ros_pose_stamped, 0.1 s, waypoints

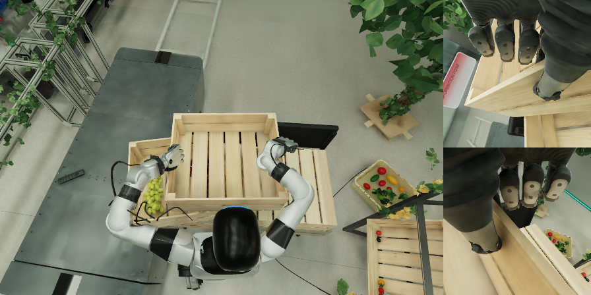R 361 -225 544, -4 3 -100, -78 62 5, 22, tips 9 -73 138, 10 -110 139, 14 -82 88, 27 -83 81, 44 -87 80. L 351 203 543, 46 31 -83, 42 -90 -10, 13, tips 10 85 133, 7 112 136, 12 85 87, 24 86 79, 40 92 76. Camera -87 26 1422, 48 -2 -88, -2 -100 1
right_pose: {position: {x: 0.3615, y: -0.2253, z: 0.5435}, orientation: {x: 0.435, y: -0.900, z: -0.023, w: 0.008}}
right_gripper: {position: 0.0218}
right_thumb: {thumb_x: 0.0092, thumb_y: -0.0727, thumb_z: 0.1376}
right_index: {index_x: 0.0098, index_y: -0.1095, index_z: 0.1387}
right_middle: {middle_x: 0.0144, middle_y: -0.0820, middle_z: 0.0876}
right_ring: {ring_x: 0.0272, ring_y: -0.0833, ring_z: 0.0815}
right_little: {little_x: 0.0443, little_y: -0.0875, little_z: 0.0796}
left_pose: {position: {x: 0.3510, y: 0.2032, z: 0.5429}, orientation: {x: -0.937, y: -0.190, z: -0.270, w: 0.111}}
left_gripper: {position: 0.0126}
left_thumb: {thumb_x: 0.0097, thumb_y: 0.0848, thumb_z: 0.1332}
left_index: {index_x: 0.0071, index_y: 0.1118, index_z: 0.1361}
left_middle: {middle_x: 0.0119, middle_y: 0.0846, middle_z: 0.0867}
left_ring: {ring_x: 0.0244, ring_y: 0.0862, ring_z: 0.0793}
left_little: {little_x: 0.0403, little_y: 0.0916, little_z: 0.0764}

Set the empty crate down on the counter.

right_pose: {position: {x: 0.3600, y: -0.2481, z: 0.5547}, orientation: {x: 0.440, y: -0.898, z: -0.013, w: -0.011}}
right_gripper: {position: 0.0000}
right_thumb: {thumb_x: 0.0093, thumb_y: -0.0726, thumb_z: 0.1376}
right_index: {index_x: 0.0098, index_y: -0.1098, index_z: 0.1388}
left_pose: {position: {x: 0.3640, y: 0.1773, z: 0.5597}, orientation: {x: -0.927, y: -0.198, z: -0.299, w: 0.106}}
left_gripper: {position: 0.0000}
left_thumb: {thumb_x: 0.0097, thumb_y: 0.0846, thumb_z: 0.1333}
left_index: {index_x: 0.0070, index_y: 0.1123, index_z: 0.1363}
